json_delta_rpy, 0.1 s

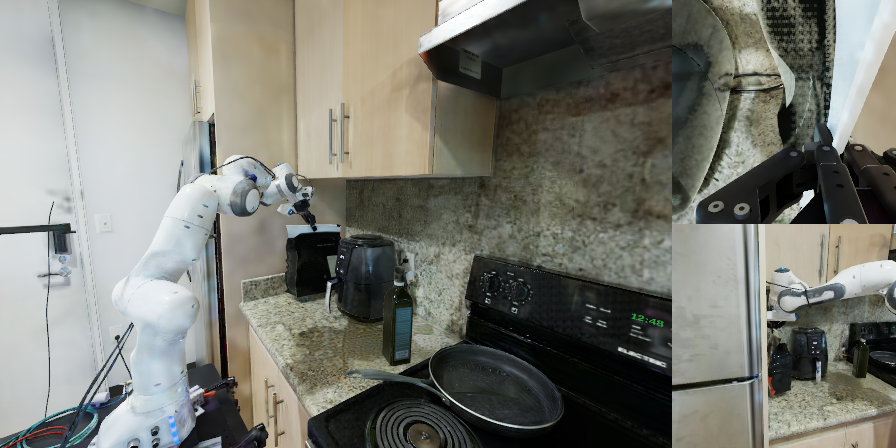R 701 380 344, 50 -4 -87, 17 98 5, 5. Camera -43 -743 558, 61 78 -14, 79 -62 0

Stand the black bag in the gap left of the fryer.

{"arm": {"position": {"x": 1.7, "y": 0.0, "z": -4.3}, "rotation": {"roll": 0.0, "pitch": 0.0, "yaw": -0.2}, "grip": 0.00}}
